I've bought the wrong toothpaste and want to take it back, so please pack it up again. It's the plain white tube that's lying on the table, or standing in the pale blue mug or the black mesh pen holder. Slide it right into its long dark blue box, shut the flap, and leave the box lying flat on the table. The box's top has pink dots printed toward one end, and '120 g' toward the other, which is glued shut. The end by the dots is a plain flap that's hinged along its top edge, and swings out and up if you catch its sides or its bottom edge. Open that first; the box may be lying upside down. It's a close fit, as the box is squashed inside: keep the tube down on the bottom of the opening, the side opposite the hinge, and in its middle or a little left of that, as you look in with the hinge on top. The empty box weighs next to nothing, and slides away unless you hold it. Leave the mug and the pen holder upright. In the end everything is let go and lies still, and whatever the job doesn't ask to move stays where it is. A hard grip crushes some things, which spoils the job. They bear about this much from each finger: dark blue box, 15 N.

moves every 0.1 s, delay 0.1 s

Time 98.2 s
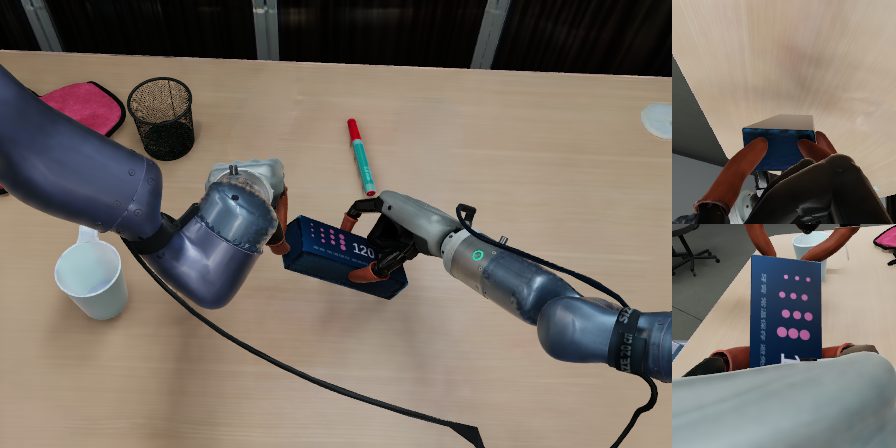C558 R509685356413542475480515597052e592612290 L489673355557581484493524597022e443573316

hold
L501502499
L501503499
R499504500502500496500 L495497499
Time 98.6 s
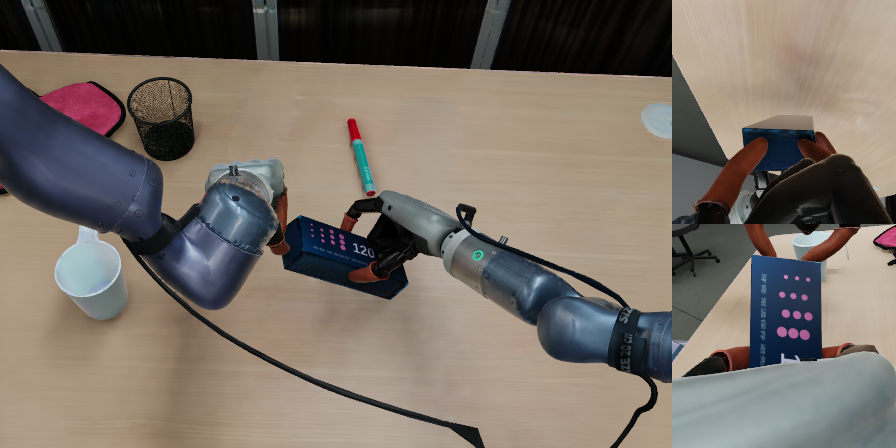C558 R509685356413542475480515597052e592612291 L489674355557581484493524597022e443573316

R499508500504500492500 L490492499
R499512500504501489500 L482488500
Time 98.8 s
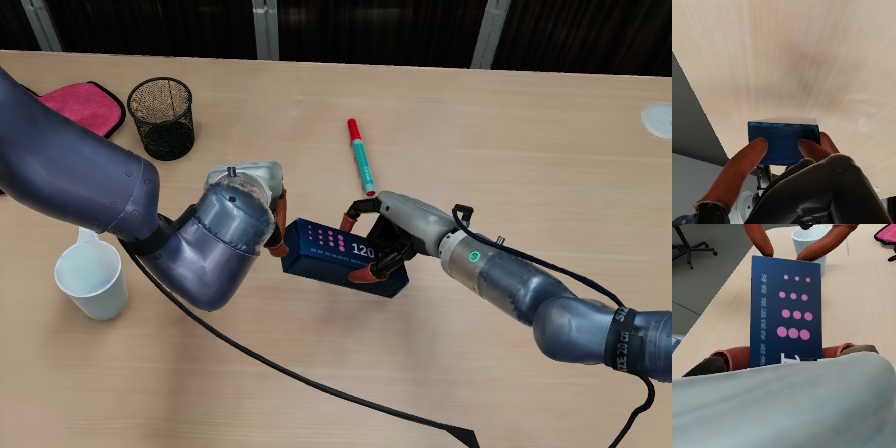C558 R508686356415547476480513597052e591611292 L488673354557581484493524597022e442572316

R501515500506501485500 L478487499
R500515500506501485500 L475489499
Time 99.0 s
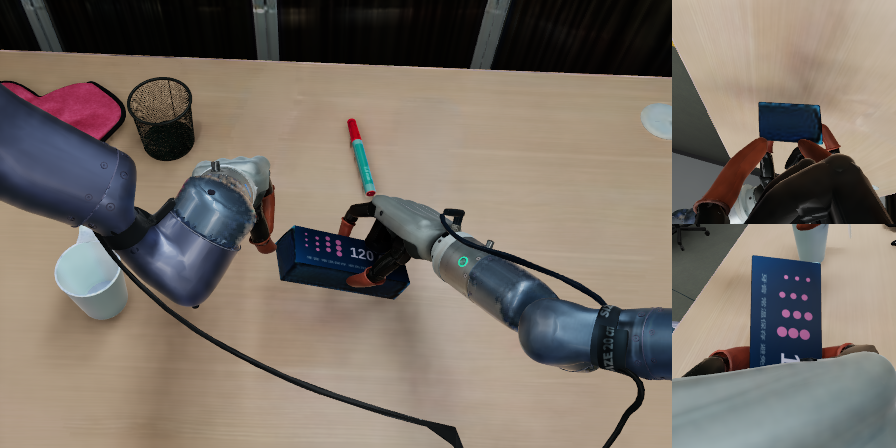C558 R508689356420556478481511598052e588609296 L484671354557581484493525597022e438569316

R500515500505501485500 L473492499
R499516499506501484500 L473495498
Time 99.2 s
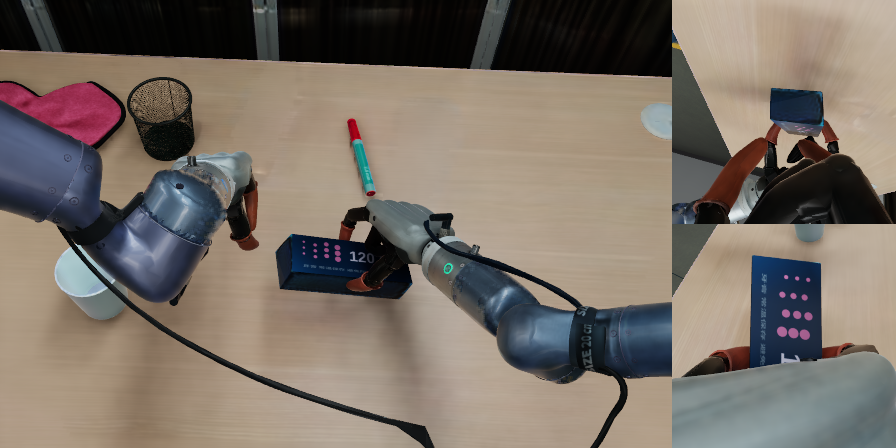C558 R509692357427566482483509598052e584607299 L479669354557581484493524597022e434567315

R499516499506500484500 L473497498
R499516498506500484500 L473498498
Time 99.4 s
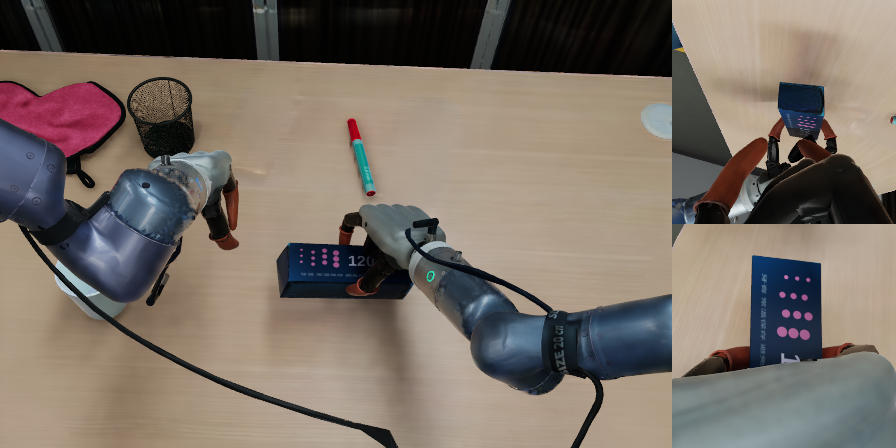C558 R508695357436575485484506599052e578607302 L474668353557581484493524597022e429566313

R499516500506501484500 L472498498
R499519500505501488500 L475498498
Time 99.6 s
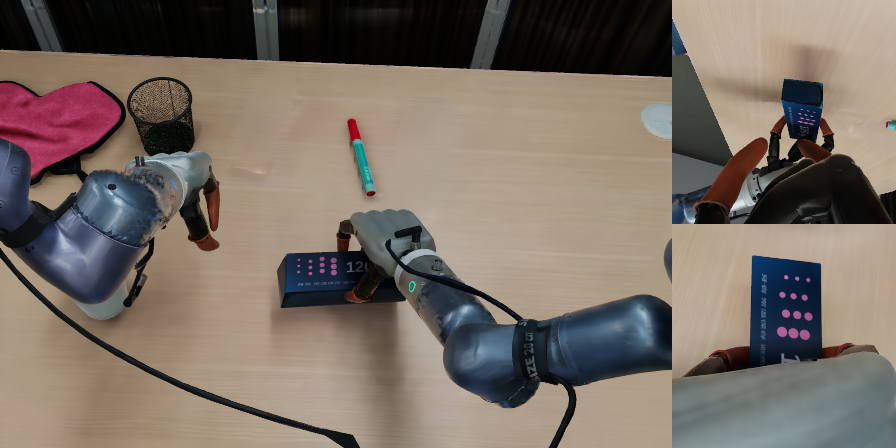C558 R508698356445583489485503599052e573609303 L468668353557581484493524597022e425565312

R500519500503500492500 L479498498
R501517499502500493500 L484499498
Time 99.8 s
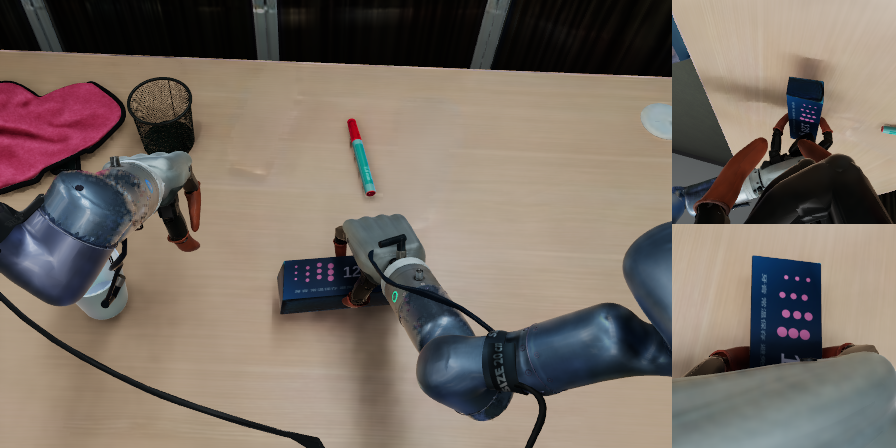C558 R508703356452588492486502599052e567612303 L463668352557581484493524597022e420563310

R500510500502500496500 L490499499
R500507499 L491499500
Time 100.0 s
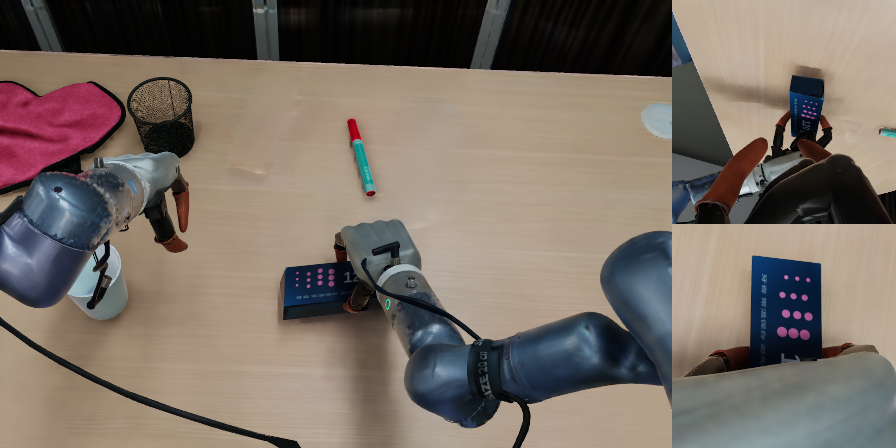C558 R508705356455589493486501599052e565613302 L461668352557581484493524597022e419563309

R502506501 L491499500
R502506500 L490500499
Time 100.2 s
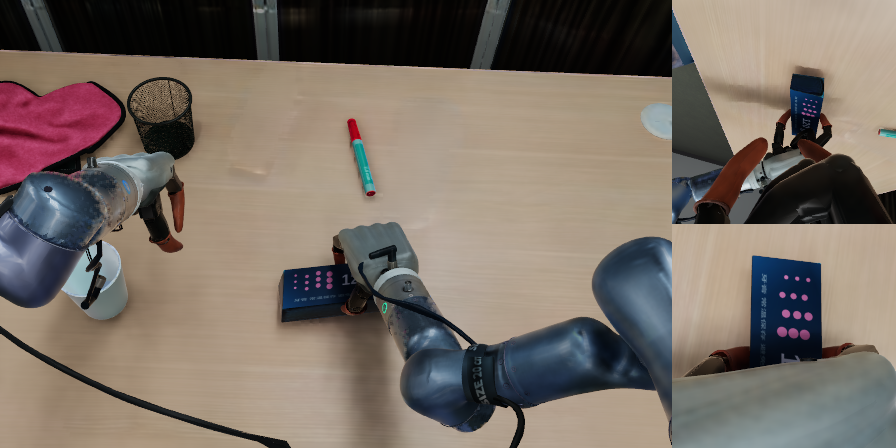C558 R508706356455589493486500599052e564614302 L459667352557581484493524597022e417563308

R502506499 L492500499
R502505500 L492499499
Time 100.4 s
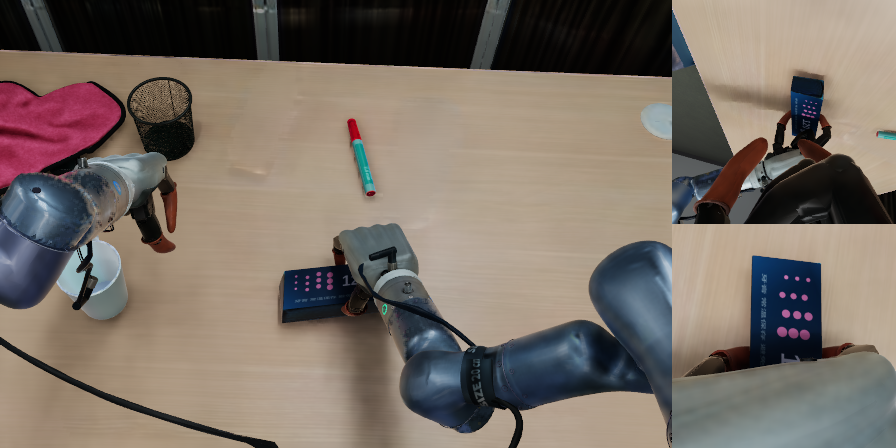C558 R508707356455589493486500599052e564615302 L457667351557581484493524597022e416562308

R502505500 L492499500
R501505500 L493499500
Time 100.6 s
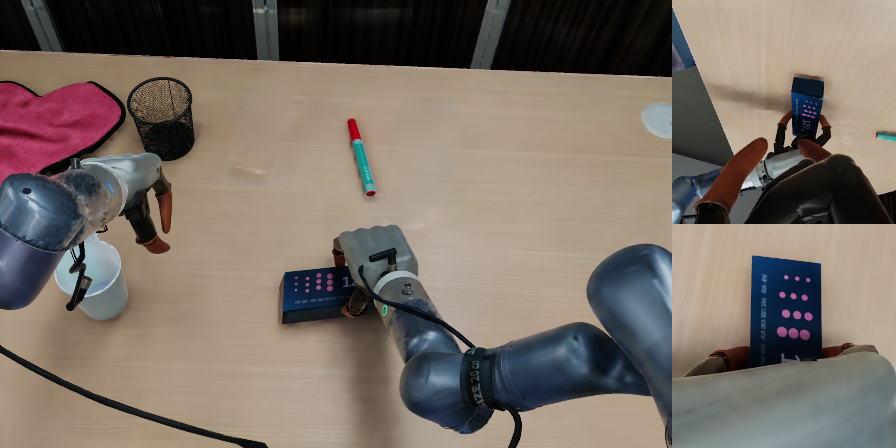C558 R508707356455589493486500599052e563616301 L456667351557581484493524597022e415562307

R501504499 L496499500
R502502500 L498500500
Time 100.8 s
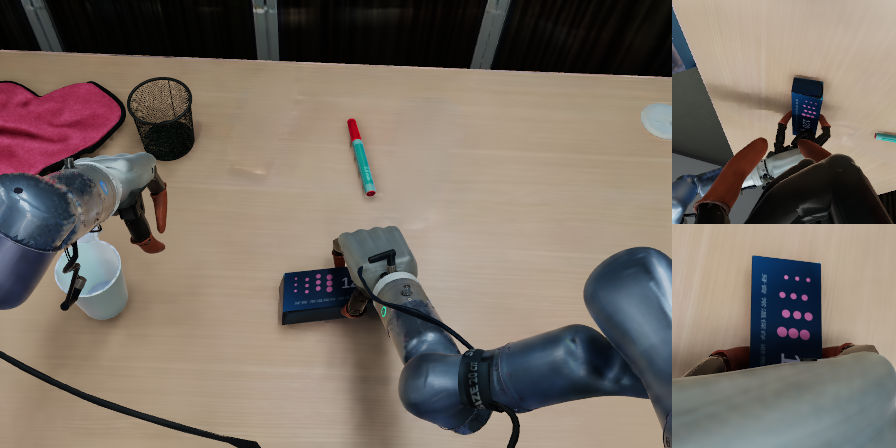C558 R507708356455589493486500599052e563616301 L455667351557581484493524597022e414562306

R502502500
R502502500
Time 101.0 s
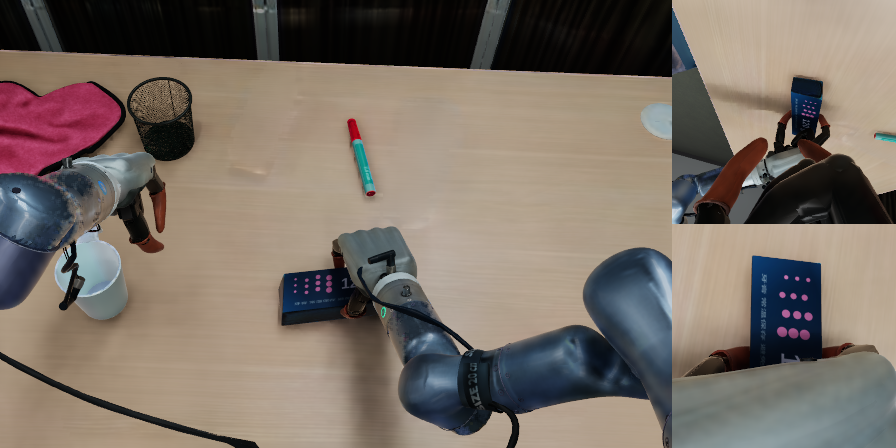C558 R507708356455589493486500599052e563616301 L455667351557581484493524597022e414562306

R502502500
hold
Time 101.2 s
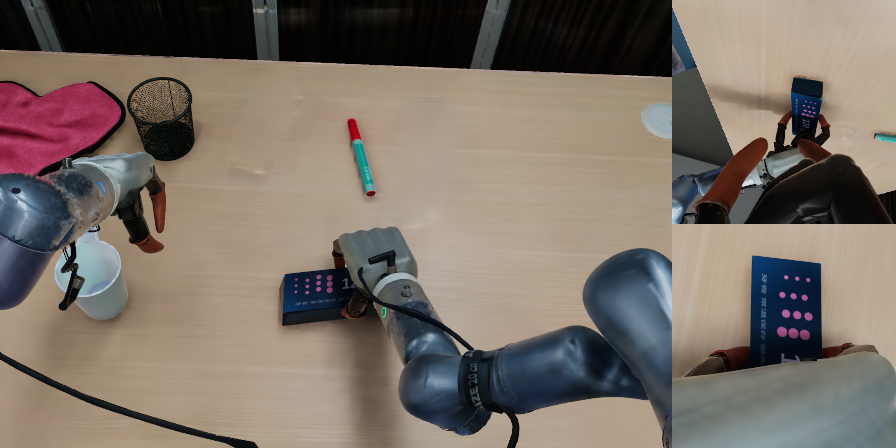C558 R508708356455589493486500599052e563616301 L455667351557581484493524597022e414562306

hold
hold
R501500500500500500524
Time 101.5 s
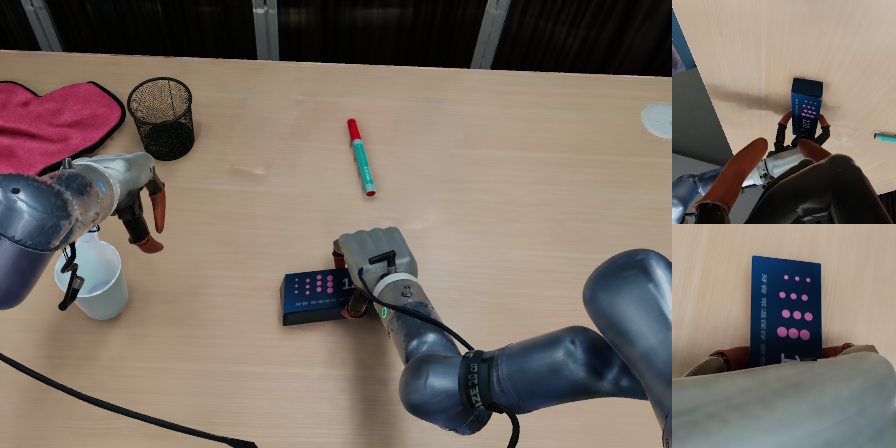C558 R508708356455589493486500599052e563616301 L455667351557581484493524597022e414562306

R501500500500500500524
R500500500500500500511
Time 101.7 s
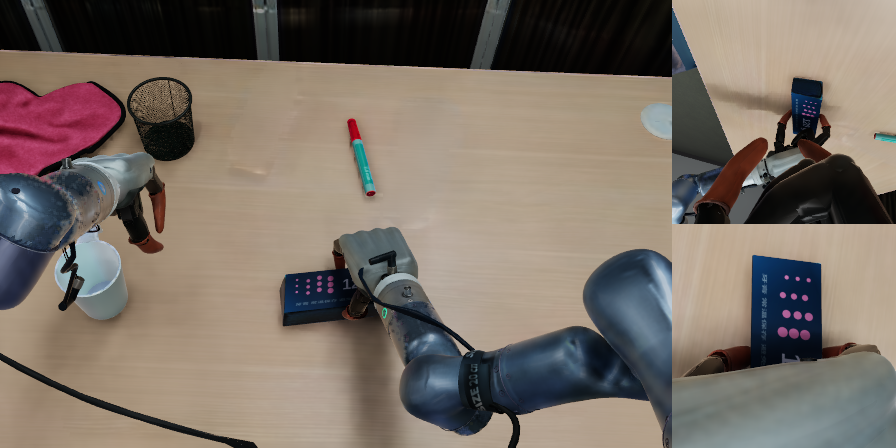C558 R508709356455589493485500599064e563616301 L454667351557581484493524597022e414562306

hold
hold
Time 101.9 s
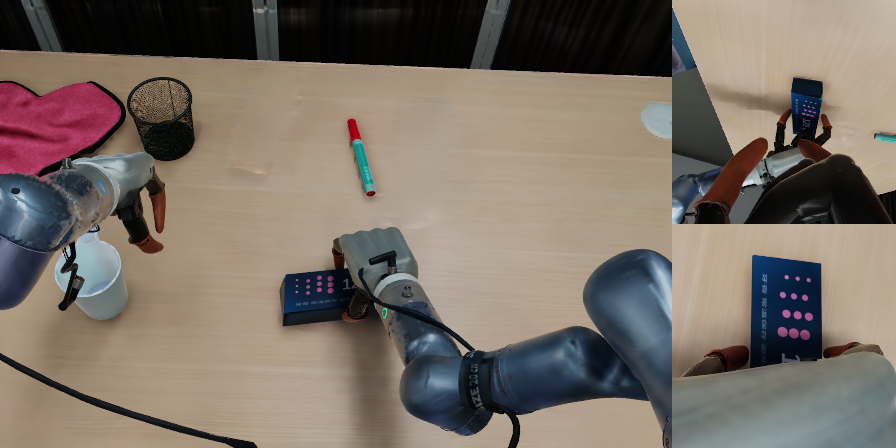C558 R508709356455589493485500599065e563616301 L454667351557581484493524597022e414562306

hold
R500492500
R500483500
R503472500
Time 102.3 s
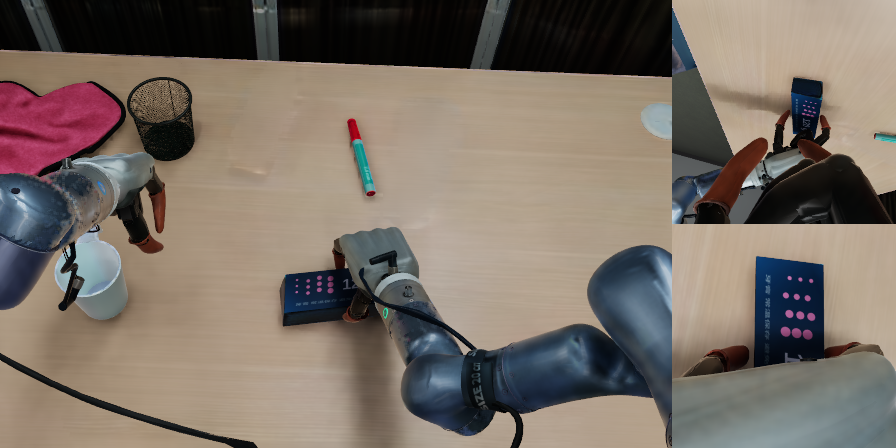C558 R508707356456589493485501599065e564615302 L454667351557581484493524597022e414562306

R505466498
R510462496
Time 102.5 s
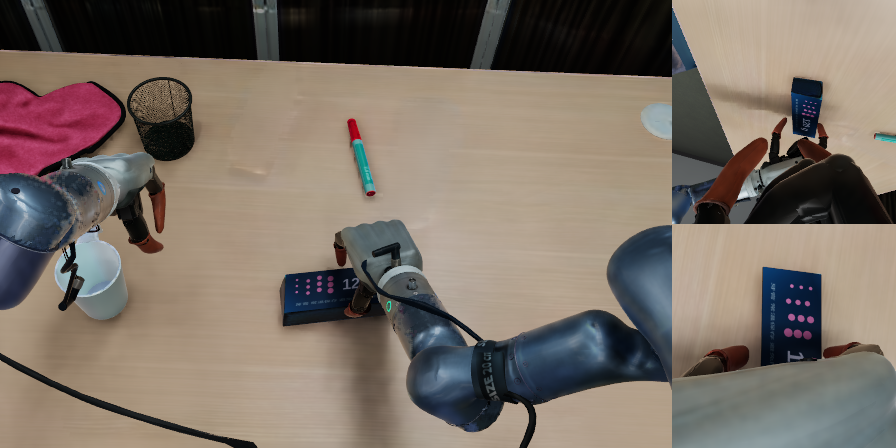C558 R509701355456589492485501599065e567611304 L454667351557581484493524597022e414562306

R514459493
R518457492
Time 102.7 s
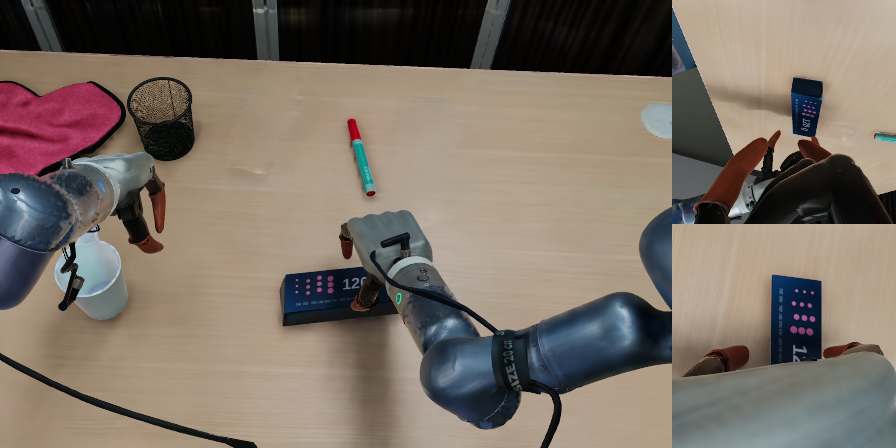C558 R512691353456589492485501599065e572603306 L454667351557581484493524597022e414562306

R521456491
R513474495
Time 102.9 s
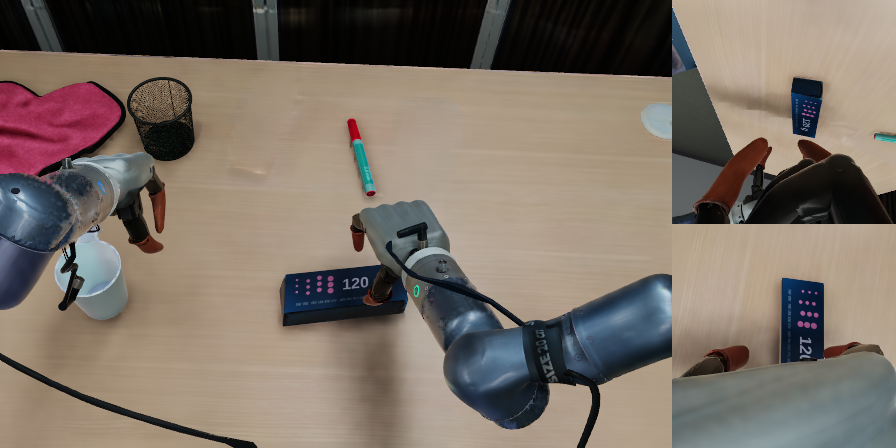C558 R515682350456589493485501599065e577597306 L454667351557581484493524597022e414562306

R505492500
hold
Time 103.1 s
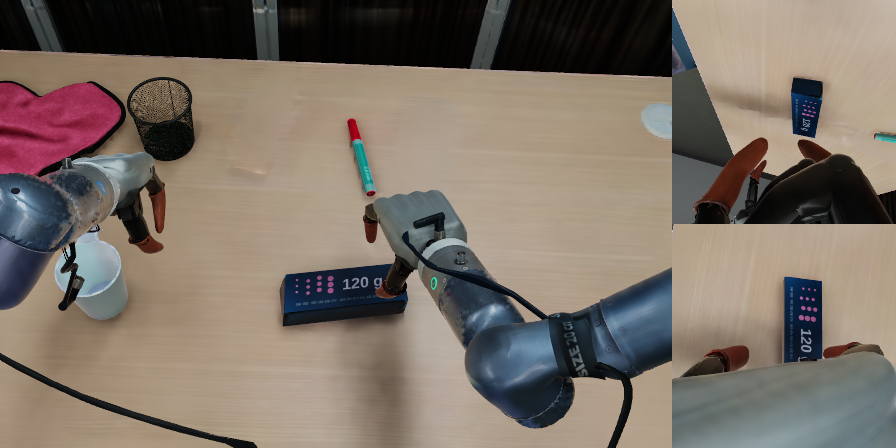C558 R517680350455589493485500599065e578595307 L454667351557581484493524597022e414562306

hold
hold
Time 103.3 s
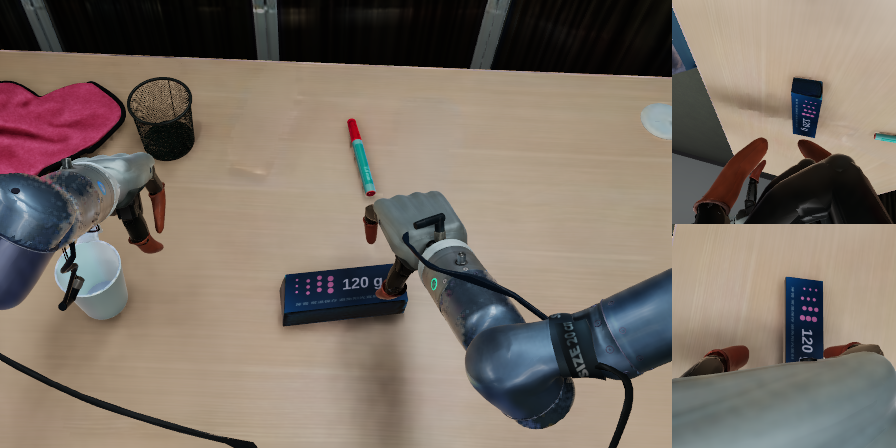C558 R517680350455589493485500599065e578595307 L454667351557581484493524597022e414562306

hold
hold
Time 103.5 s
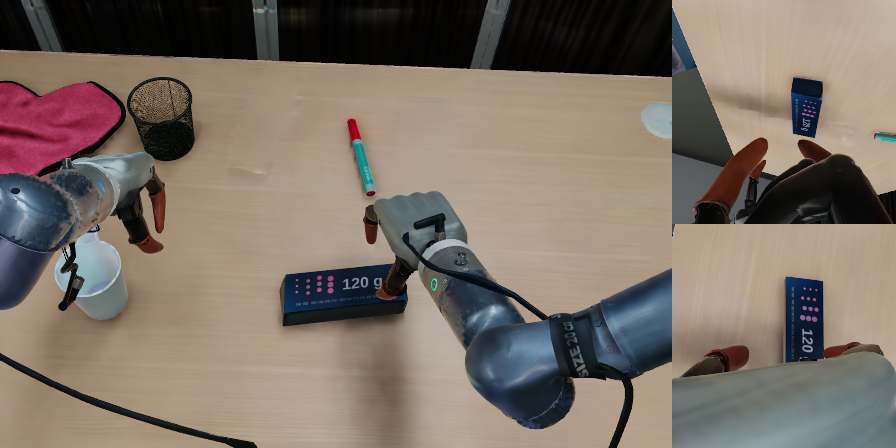C558 R517680350456589493486500599065e578595307 L454667351557581484493524597022e414562306

hold
hold
